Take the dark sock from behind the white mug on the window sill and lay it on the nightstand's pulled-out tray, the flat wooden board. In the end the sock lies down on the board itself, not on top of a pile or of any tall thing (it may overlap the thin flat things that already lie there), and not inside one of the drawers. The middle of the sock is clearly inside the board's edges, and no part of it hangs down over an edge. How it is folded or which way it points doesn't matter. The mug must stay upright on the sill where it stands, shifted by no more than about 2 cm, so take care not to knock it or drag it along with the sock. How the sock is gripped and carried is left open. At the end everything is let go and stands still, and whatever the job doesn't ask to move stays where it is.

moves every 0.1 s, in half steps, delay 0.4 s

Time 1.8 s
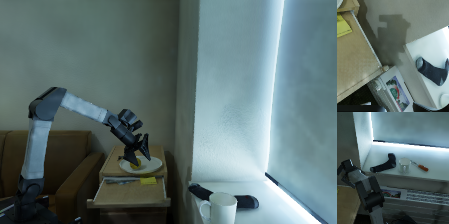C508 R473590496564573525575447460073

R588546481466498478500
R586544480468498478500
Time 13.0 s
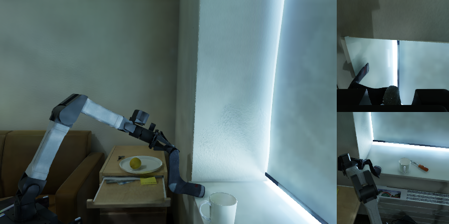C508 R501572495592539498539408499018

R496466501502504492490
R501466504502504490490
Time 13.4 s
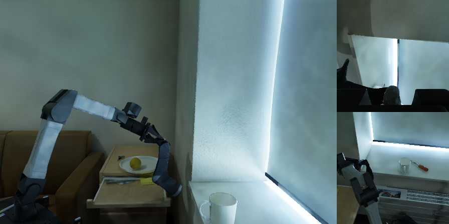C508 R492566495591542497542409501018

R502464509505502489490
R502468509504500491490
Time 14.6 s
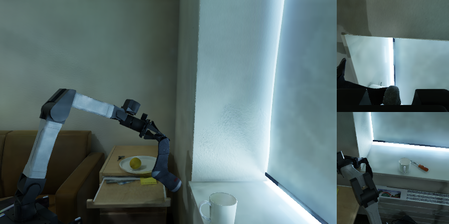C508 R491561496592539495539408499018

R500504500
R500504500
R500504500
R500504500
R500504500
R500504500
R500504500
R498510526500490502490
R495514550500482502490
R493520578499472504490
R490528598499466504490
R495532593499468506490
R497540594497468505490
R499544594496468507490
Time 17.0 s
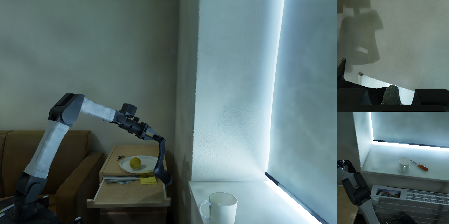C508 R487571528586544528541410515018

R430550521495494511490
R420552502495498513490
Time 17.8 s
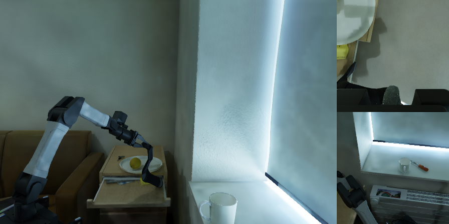C508 R470584541578552536546414523018

R431546470499512512490
R430550472501512513490
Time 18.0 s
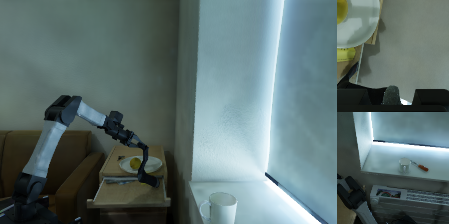C508 R464584541577553536548415522018

R430552472501512513490
R438548474502512511490
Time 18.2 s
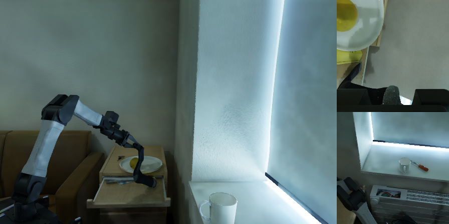C508 R459586541576554536549416521018

R440556476504512511490
R444564477504514511490
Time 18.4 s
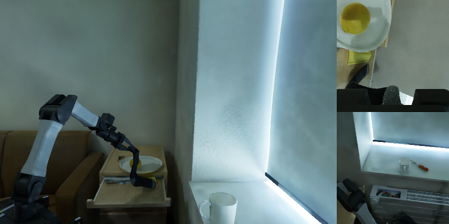C508 R453590540575556535552417520018

R450564474502514511490
R453572479504514511490
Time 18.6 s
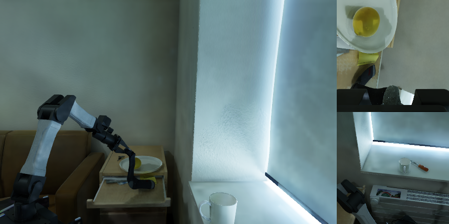C508 R447593539574558535555418519018

R453586479502514511490
R457590480500512510490
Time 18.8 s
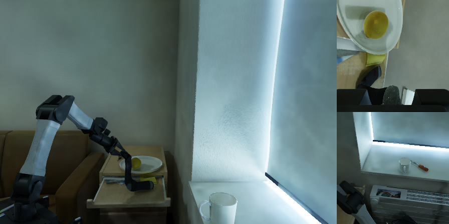C508 R443597539573559534557420517018

R459604481500512510490
R461610481500512510490
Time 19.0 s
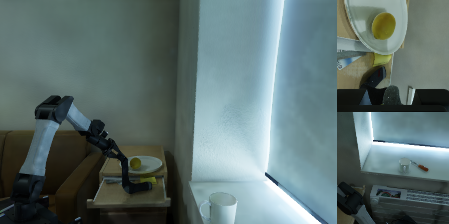C508 R439599538572560534559421515018

R469594483500512508490
R473592482500512508490
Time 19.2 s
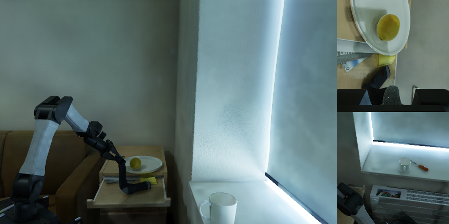C508 R435603538572561534561422512018

R475586482500512508490
R484572482501510506490
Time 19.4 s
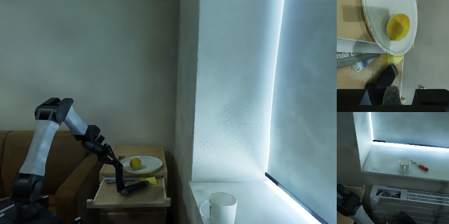C508 R432609538571563533563423510018

R484572480499508506490
R486566480499506506490
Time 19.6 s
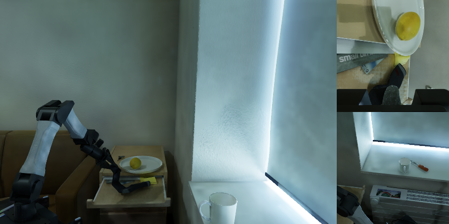C508 R430614537570564532565424509018

R486566482497506505490
R486562482497506505490
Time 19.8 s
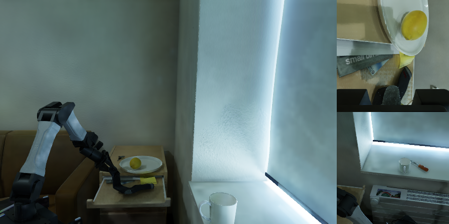C508 R428619538569564532566425506018

R486558482495506505490
R487554483495504505490
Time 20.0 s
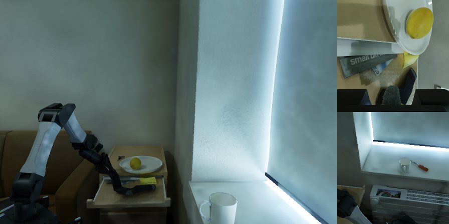C508 R427622537569565532567426505018

R490552481495504505490
R489550483495504505490
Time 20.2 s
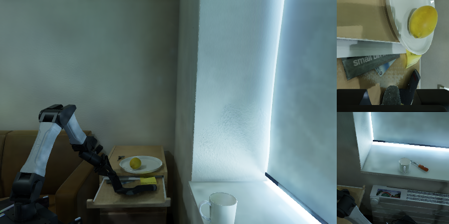C508 R427624537569565532568427503018

R489550483495504505490
R487550483495504505490
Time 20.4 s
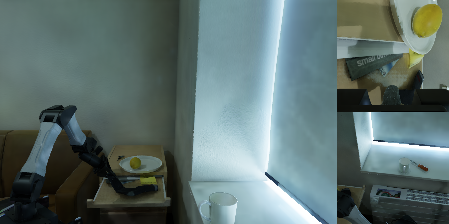C508 R426626537569565531568427503018

R489544483495502505490
R491536484495502503490
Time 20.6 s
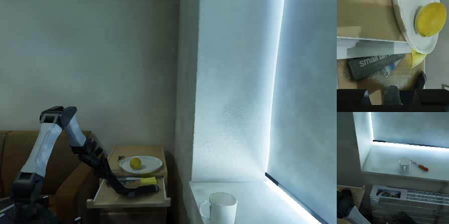C508 R426627537569566531569427502018

R493532484495502503490
R493532484495502503490
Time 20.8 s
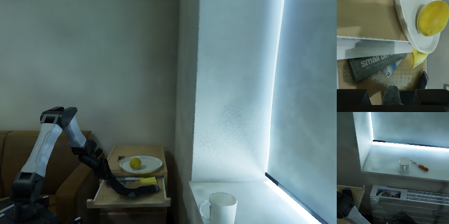C508 R425629537569566531569428501018

R491534484493500503490
R492532482493500503490
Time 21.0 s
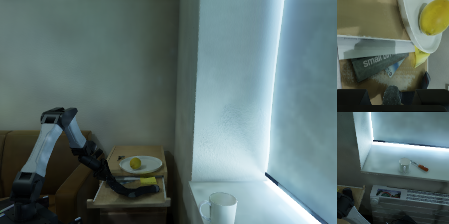C508 R425630537568566531569428501018

R494530482493500503490
R495522485493500503490
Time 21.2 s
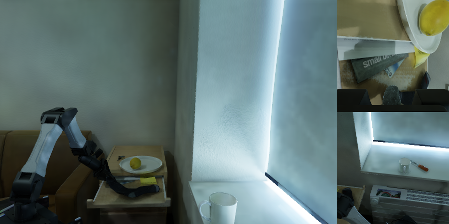C508 R425630537568566531569428501018

R497510495
hold
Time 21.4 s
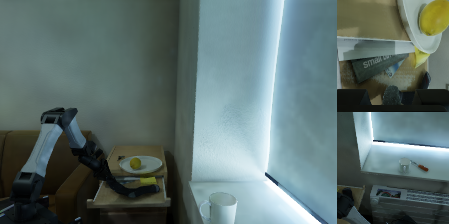C508 R425631537568566531569428501018

hold
R502498500500500502517
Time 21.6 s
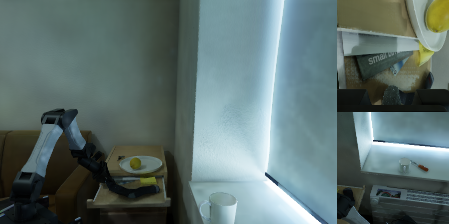C508 R424633535568567529570428502018

R504496499500500502517
R493484494500500502516
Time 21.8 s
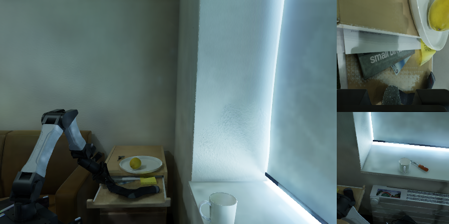C508 R424634535568567529570428502018

R482472488
R469456483
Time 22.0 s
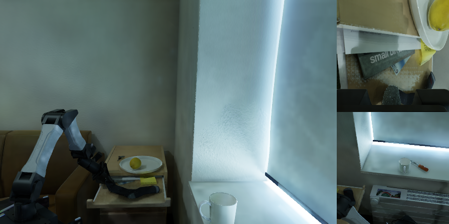C508 R424634535568567529570428502018

R461438483
R463418490
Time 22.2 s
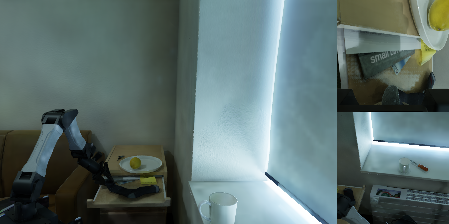C508 R424634535568568529570429502035

R473408492505502497500
R484392488505504495500
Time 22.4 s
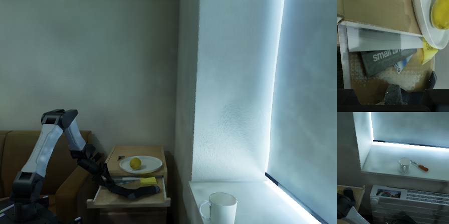C508 R423634533567569528571429503033

R489380483501504494500
R491364484501504494500
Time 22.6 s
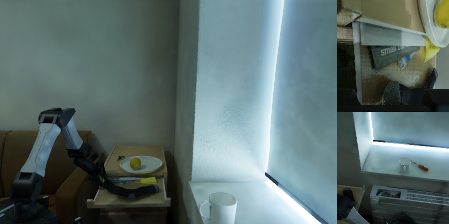C508 R419632532566570528572430505033

R490354488501504494500
R492354492503504495500
